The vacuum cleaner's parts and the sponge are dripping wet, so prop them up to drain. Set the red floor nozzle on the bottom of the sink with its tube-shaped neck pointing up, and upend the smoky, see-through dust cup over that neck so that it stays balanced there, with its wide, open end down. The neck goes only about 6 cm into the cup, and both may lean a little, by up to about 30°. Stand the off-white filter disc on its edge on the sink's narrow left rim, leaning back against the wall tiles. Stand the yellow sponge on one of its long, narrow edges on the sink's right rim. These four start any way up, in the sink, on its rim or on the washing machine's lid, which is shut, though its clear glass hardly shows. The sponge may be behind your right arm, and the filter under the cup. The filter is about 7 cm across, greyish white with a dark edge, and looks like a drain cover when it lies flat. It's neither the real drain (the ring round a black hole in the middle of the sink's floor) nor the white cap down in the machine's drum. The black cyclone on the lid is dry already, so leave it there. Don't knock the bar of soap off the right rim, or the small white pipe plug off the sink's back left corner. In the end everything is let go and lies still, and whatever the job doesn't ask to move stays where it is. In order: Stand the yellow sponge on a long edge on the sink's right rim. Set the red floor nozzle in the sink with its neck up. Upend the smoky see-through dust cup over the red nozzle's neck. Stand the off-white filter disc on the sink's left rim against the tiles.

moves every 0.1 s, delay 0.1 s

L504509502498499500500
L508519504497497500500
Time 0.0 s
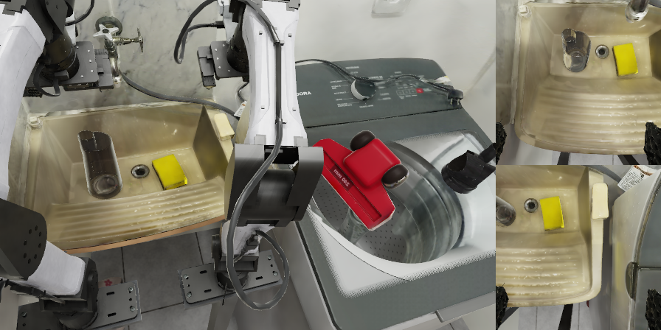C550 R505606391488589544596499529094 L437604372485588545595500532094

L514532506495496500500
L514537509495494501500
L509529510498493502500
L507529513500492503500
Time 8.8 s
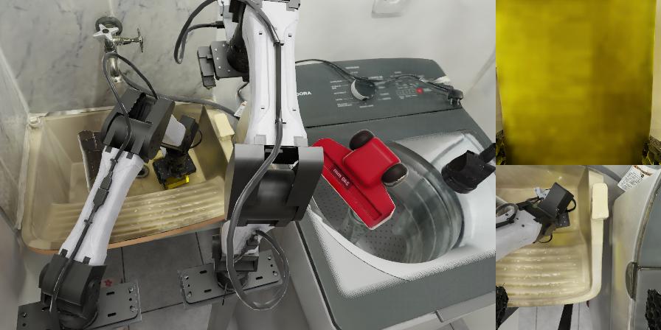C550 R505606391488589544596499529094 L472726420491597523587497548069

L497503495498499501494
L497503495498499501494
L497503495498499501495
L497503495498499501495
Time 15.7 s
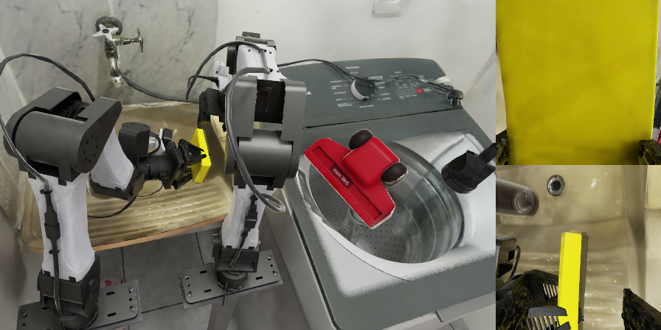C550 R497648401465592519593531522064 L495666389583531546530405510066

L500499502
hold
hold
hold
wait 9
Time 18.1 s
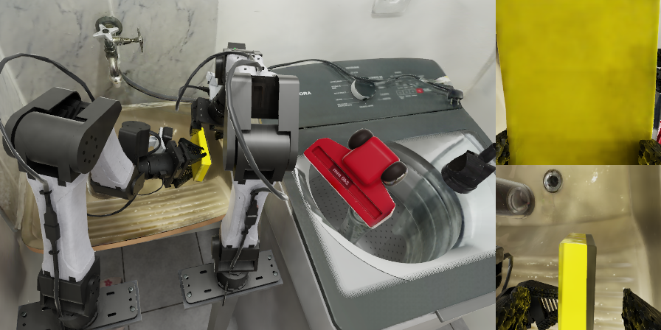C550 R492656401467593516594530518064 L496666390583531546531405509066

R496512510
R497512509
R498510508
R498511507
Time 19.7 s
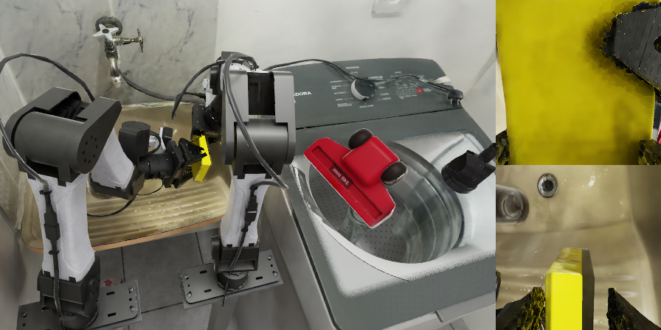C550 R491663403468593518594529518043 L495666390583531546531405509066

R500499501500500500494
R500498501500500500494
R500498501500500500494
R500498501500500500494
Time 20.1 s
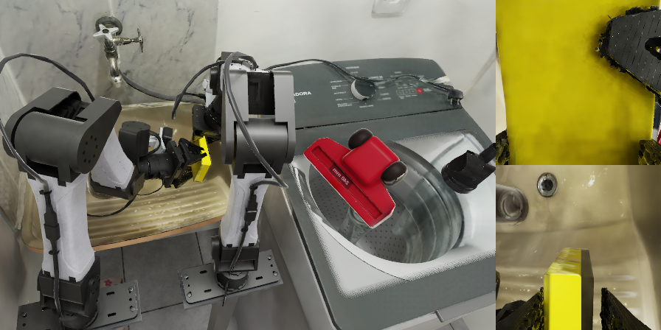C550 R491663403468593518594529518035 L495666390583531546531405509066

R500498501500500500494
R500498501500500500494
R500498501500500500494
R500498501500500500494
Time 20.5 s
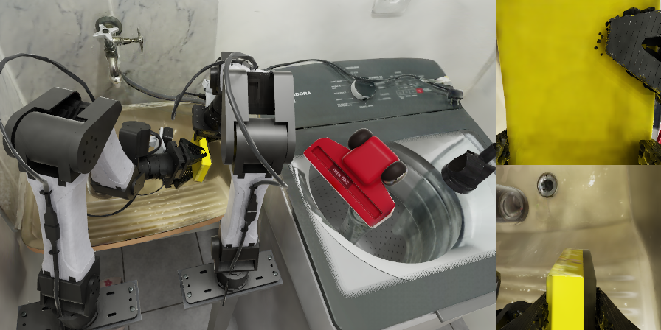C550 R491663404468593518594529518026 L496666390583531546531405509066

R500499501500500500494
R500499500500500500494
R500499500501500500494
R500499500501500500494
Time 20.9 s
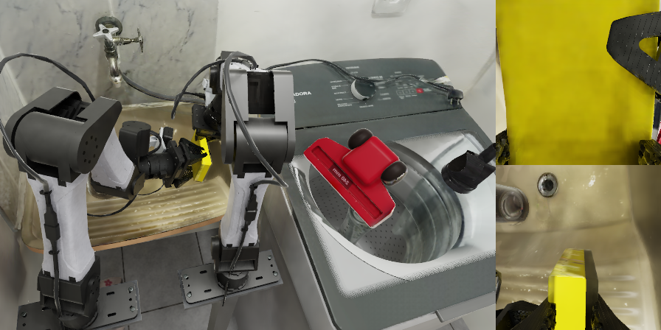C550 R491663404468593518594529518019 L496666390583531546531405509066

R501499500501500500494
R501499500501500500494
R500499500501500500495
R500499500501500500507
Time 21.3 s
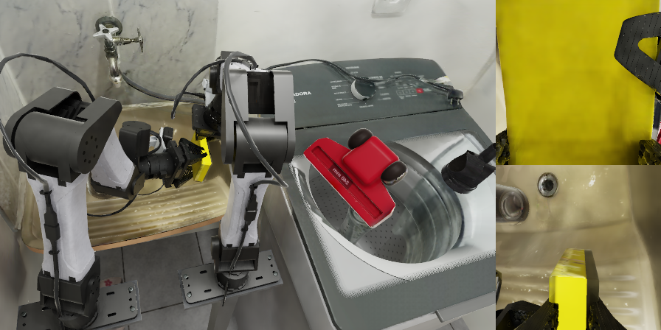C550 R491663404468593517594529518017 L496666390583531546531405509066

hold
hold
hold
hold
L500500499500500500522
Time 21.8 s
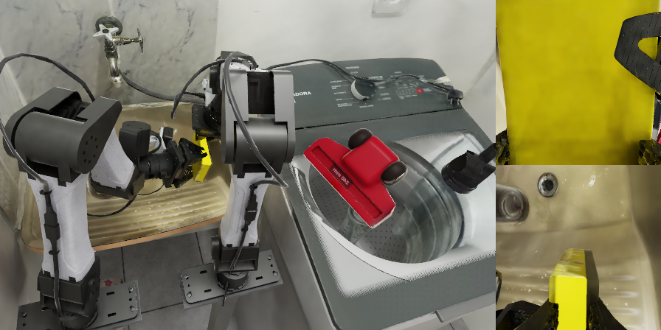C550 R491663404468593517594529518017 L496666390583531546531405509066

L500500499500500500522
L499500499500500500513
hold
hold
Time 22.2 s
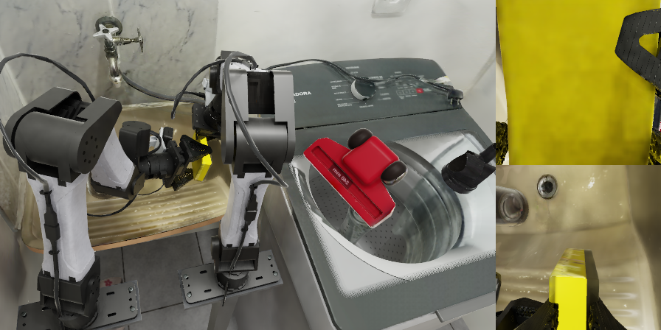C550 R491663404468593518594529518017 L496666390583531546531405509087

hold
R500501498
R500502498
hold
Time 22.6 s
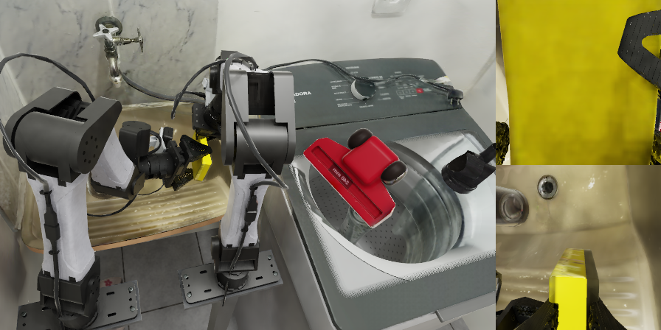C550 R491662404468593519594529518017 L496666390583531546531405509087

hold
L494498495
L489496492
L478492486
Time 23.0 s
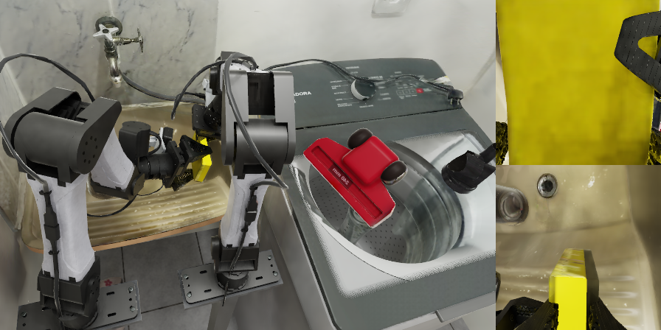C550 R491663404468593518594529518017 L495665389583531546531405509087

L470490482
R505497501501500498500 L470481483502499504495
R511494501502500495500 L476474485504499508495
R512493501502499494500 L485477488503500509494
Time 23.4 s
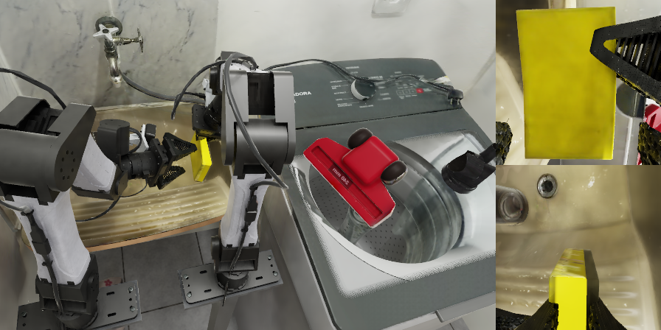C550 R491663404469593519594528518017 L486659386581530551532405505085

R518490500503499492500 L488478492500500507494
R522489499503498491500 L488480497496499506494
R526486498503498490500 L488471502497497505494
R521489497502498491500 L490473505499498504494
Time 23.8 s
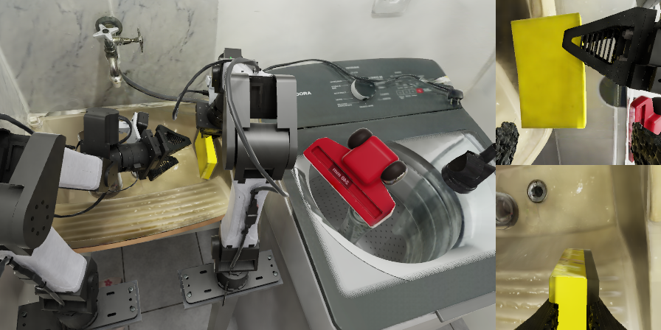C550 R495660405474594523596522519017 L483648384579533552538408500076

R521493500502497491500 L490472506499497503494
R522496503502497490500 L488473507497497503494
R525498505502497489500 L487464509498496502494
R521498505502497491500 L489468509499497502494
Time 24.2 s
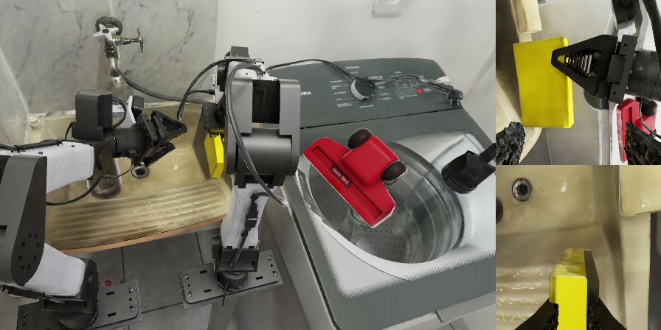C550 R500659404480595525597515520017 L481638385577533554541409498067

R518499506502497492500 L488468508499497502500
R518500508502497492500 L487469508497497502500
R519502511502497491500 L485461509498497501500
R515502511502498493500 L488467507
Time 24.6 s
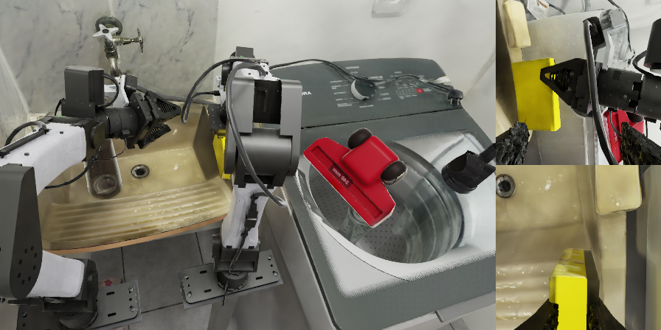C550 R505659405486595526597509522017 L478628388576534556542409498063

R514504512502498493500 L488467506499499501500
R513506513502498493500 L488467506497501501500
R514508514502498493500 L487462508
R513510512501498493500 L486461510497502501500
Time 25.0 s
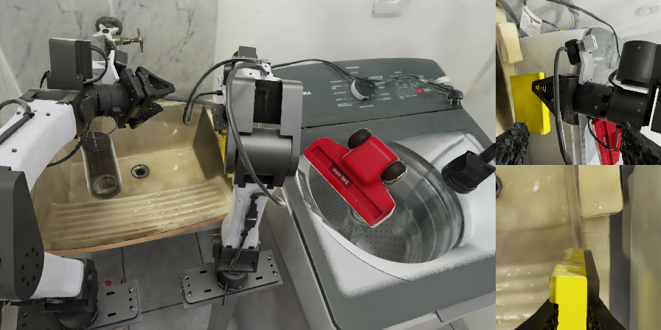C550 R508659407490595529597503523017 L474615391573534559544410496063

R512512511500499494500 L486469509493504501500
R510511509500499495500 L489481507491504501500
R509510507499499496500 L489481506491505501500
R507509505499499496500 L490483504490506501500
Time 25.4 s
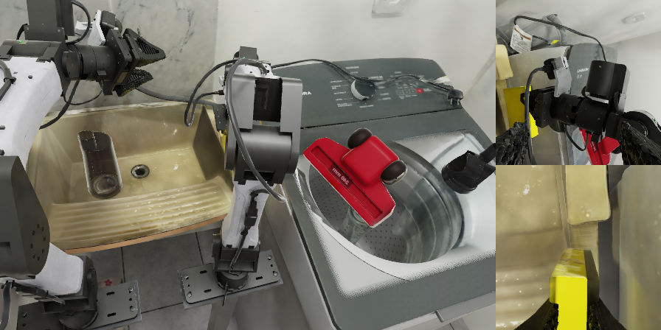C550 R510660409493595531597499523017 L469601395573535558547412494063

R506509503498499497500 L491487504491505500500
R506509503498499497500 L492489502491506500500
R505509502498499497500 L493492500490507500500
R505507502 L493491502490506500500
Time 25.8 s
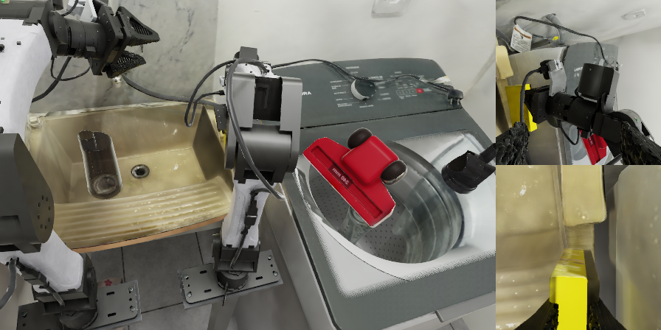C550 R511661409494595530597498524017 L467594397574539554549413495063

R503503502 L493494501491506500500
R502501502 L495498498490506499500
L495499498491505498500
L496500498491505498500
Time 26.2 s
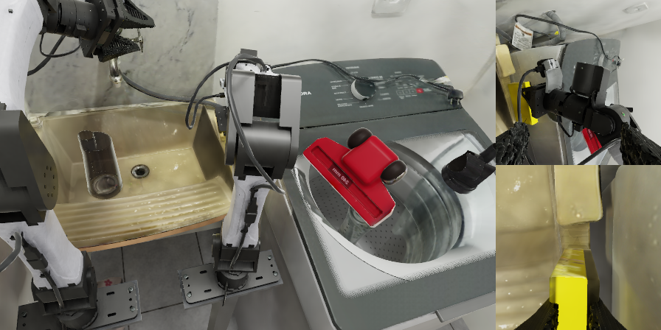C550 R512663410496596529597496524017 L464589398575543550552415495063

L497502498492504497500
L497501499492504497500
L497501499492504497500
L496499501492503498500
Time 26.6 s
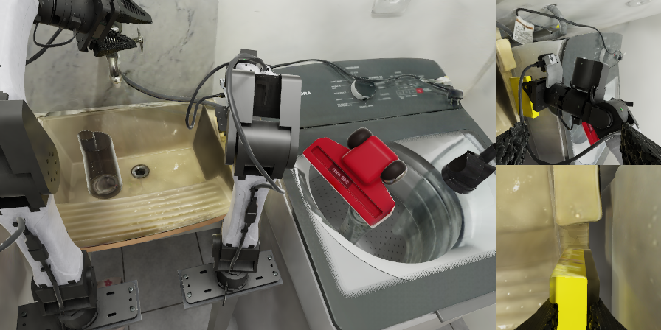C550 R512663410496596529597496524017 L463587398576545546553415496063

L497502500493503497500
L498505499493502497500
L499507499493501496500
L499506501494501496500
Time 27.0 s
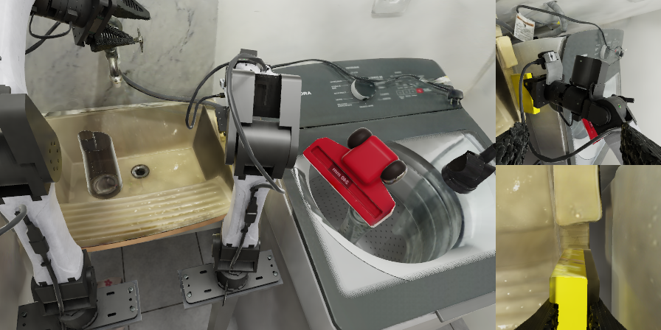C550 R512663410496596529597496524017 L463586398577547544554416496063

L498505502495501496500
L498505502495501496500
L499504502496500497500
L500502501498500498500
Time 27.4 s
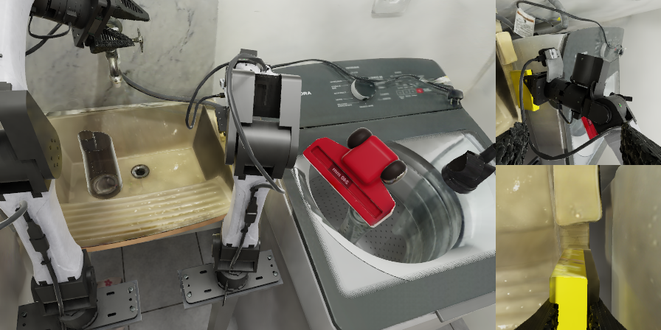C550 R512663410496596529597496524017 L462587398578547542552415499063

hold
hold
hold
hold
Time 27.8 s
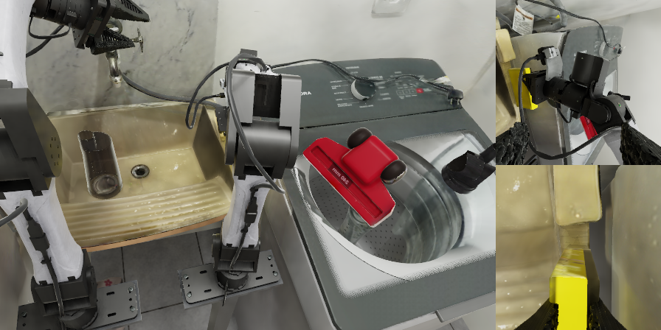C550 R512663410496596529597496524017 L462588398578546541551414499063

hold
R501501500
R502504499
R503506499
R503508498500499501500
R502511497
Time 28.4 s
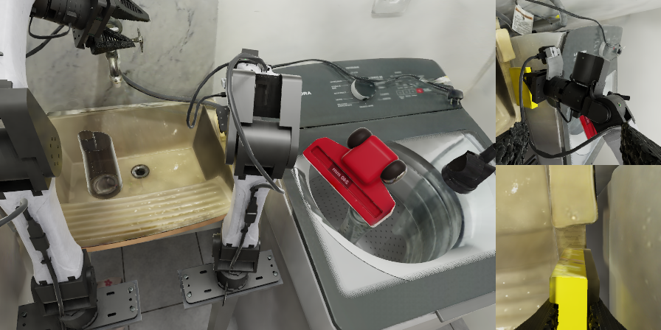C550 R512663410497595530597496524017 L463588398578546541551414500063

R500514495
R499517493498498500500
R498519492497498500500
R498517493498498501500
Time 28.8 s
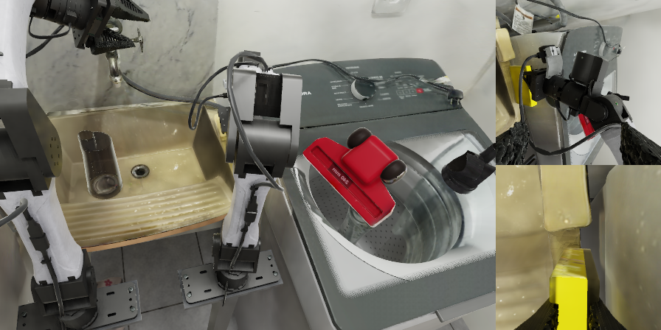C550 R513664411497595531597495523017 L463588398578546541551414500063

R498516494
R498516493
R498515493
R498516493
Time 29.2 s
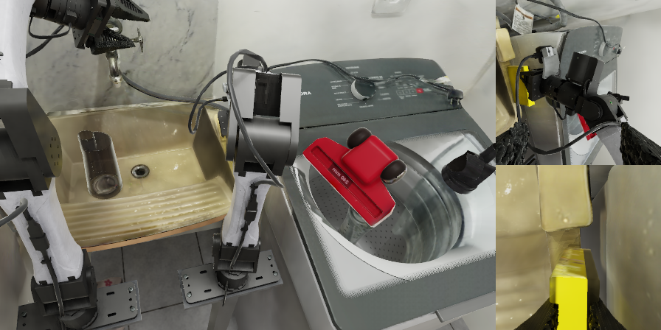C550 R514667411497595531597495523017 L463588398578546541551414500063

R498518493498498501500
R500500500500500500500
R500500500
hold
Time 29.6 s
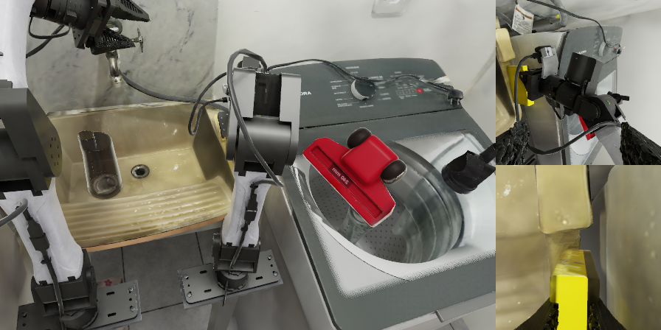C550 R514667412497595532597495523017 L463588398578546541551414500063

hold
R499501498
R499501498
R497501498
R494500497
R495500497499500500514
R496500497499500500512
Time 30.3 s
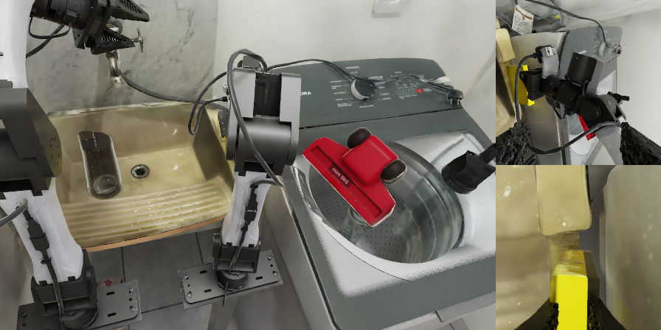C550 R514667412497595533597495523020 L462588398578546541551414500063

R496501497499500501507
R496501497
R496501497
R496501497
R497501497499500500508
R497501497499500500508
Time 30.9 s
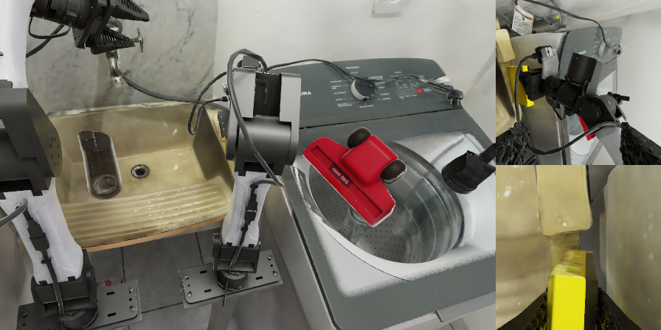C550 R513667412497595533597495523031 L462588398578546542551414500063

R498501497499500500505
R499501497
R500500497
R500500497
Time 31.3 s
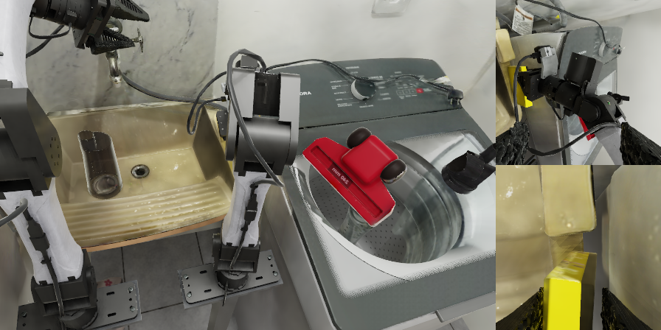C550 R513667412497595532597495524037 L462588398578546541551414500063

R500500497500500500514
R500500498500500500514
R500500498500500500508
hold
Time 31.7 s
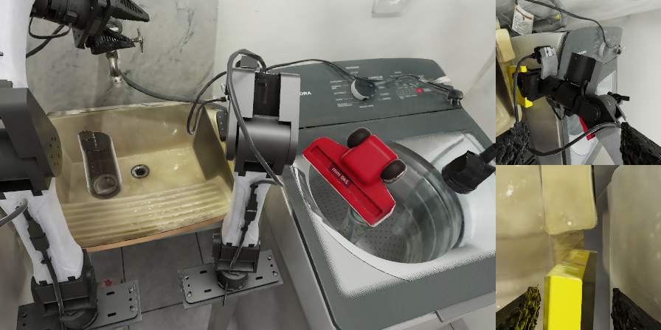C550 R513667411497595532597496523050 L462588398578546541551414500063

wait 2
R501493496
R501486495
R502472491
R502461490
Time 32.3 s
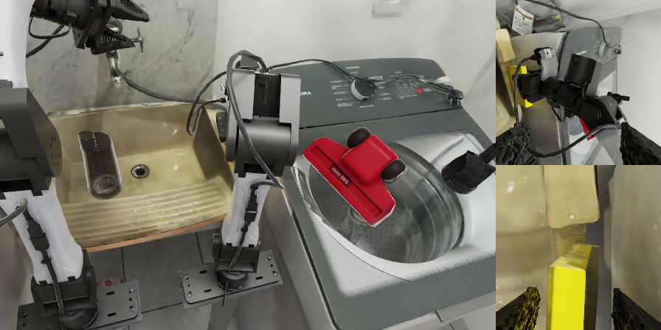C550 R513666410497595531597496524051 L462588398578546541551414500063

R504448486503499497540
R505439484505497495540
R512437473504495492524
R522438466503495489500
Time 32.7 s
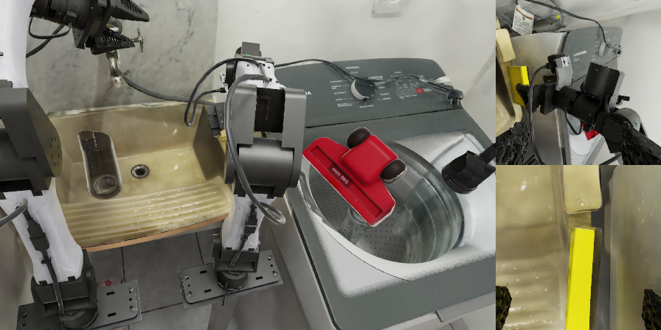C550 R512652405497594533597495525091 L462588398578546541551414500063

R534445461500493487500
R544451459498492486500
R547462465497491485500
R545471471496489485500
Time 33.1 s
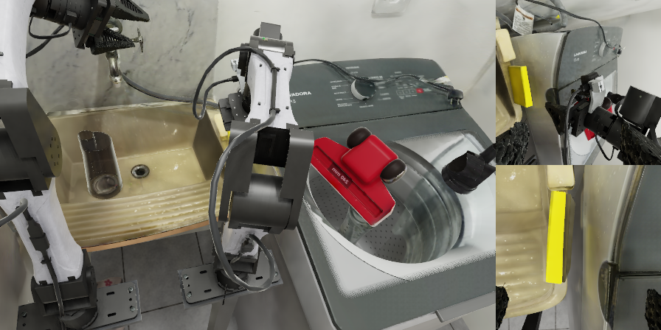C550 R521635394504593537595485527093 L462588398578546541551414500063

R538478478496488487500
R539481483496487487500
R541480485497487486500
R534482489498488488500
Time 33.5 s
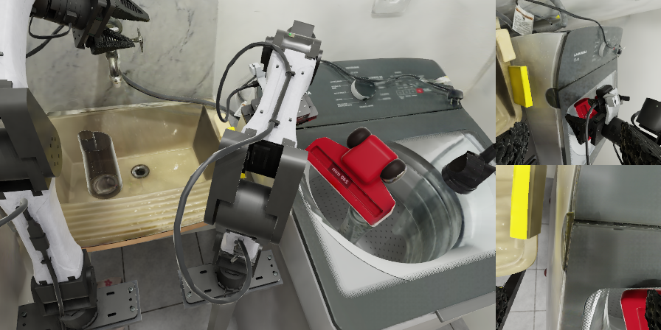C550 R534631387512594533591477534093 L462588398578546541551414500063

R534484490498488488500
R534485490498488488500
R529487493499491490500
R527489495499491490500
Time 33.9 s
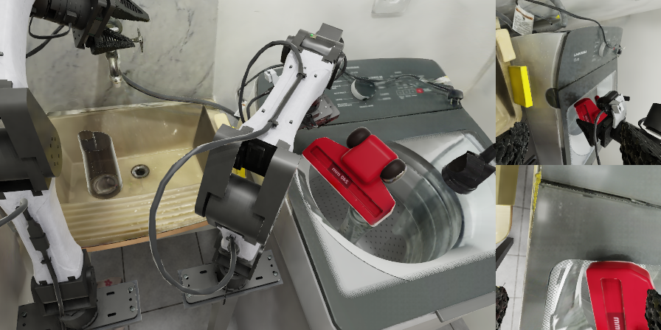C550 R544628383517593531586471541093 L462588398578546541551414500063

R524490496498492491500
R525490497499493492500
R523491499499494493500
R520494501499495494500
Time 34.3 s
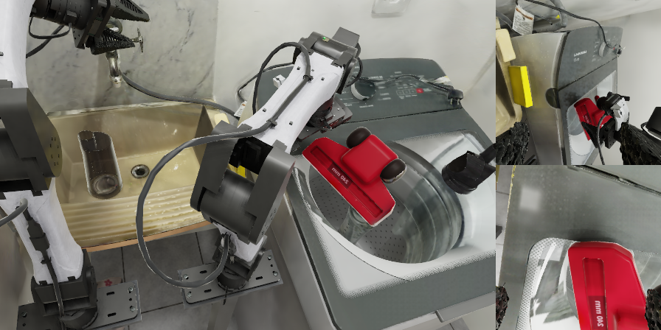C550 R550628380521593530583467546093 L462588398578546541551414500063

R518495502500495495500
R518496503500496495500
R515495504501497496500
R514497506501497496500
